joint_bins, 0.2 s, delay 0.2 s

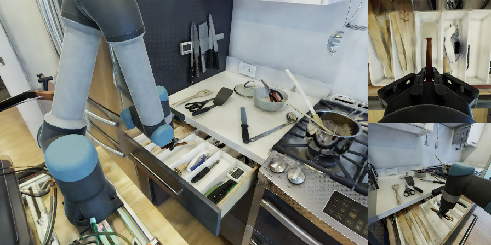R joints -185 -63 144 -178 -90 -4, 398 105 -48, 13 0 -99, -1 -100 0, 17. Camera -70 -500 618, 56 60 -58, 72 -69 -2

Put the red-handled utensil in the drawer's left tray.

127 161 131 75 130 127 0
